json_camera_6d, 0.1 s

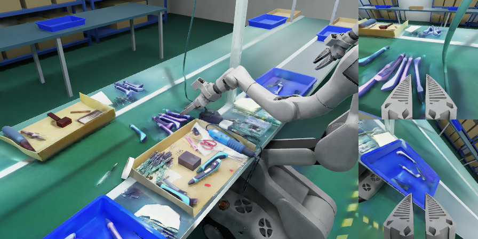R 788 -314 1626, -36 45 82, 6 -86 50, 40. L 28 -43 1506, -63 43 65, 45 -48 75, 45. Camera 792, 0 -85 -53
{"right": {"position": [0.788, -0.314, 1.626], "rotation": [-0.931, -0.233, -0.281, 0.063, -0.861, 0.504], "gripper": 0.040}, "left": {"position": [0.028, -0.043, 1.506], "rotation": [-0.635, -0.765, -0.108, 0.449, -0.479, 0.755], "gripper": 0.045}}

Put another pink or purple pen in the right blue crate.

{"right": {"position": [0.788, -0.314, 1.626], "rotation": [-0.931, -0.232, -0.283, 0.062, -0.861, 0.504], "gripper": 0.042}, "left": {"position": [0.014, -0.037, 1.515], "rotation": [-0.630, -0.768, -0.111, 0.447, -0.476, 0.758], "gripper": 0.046}}
